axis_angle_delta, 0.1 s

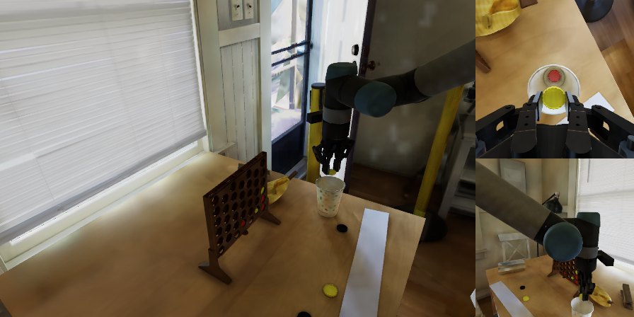R 537 -324 168, 0 -1 -100, -65 -76 1, 28. Camera 402 486 633, 43 -77 -47, -88 -46 -6

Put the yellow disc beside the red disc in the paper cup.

position: -0.2 0.2 -2.0; rotation: 0.68 0.73 -0.03 0.5; gripper: 0.0
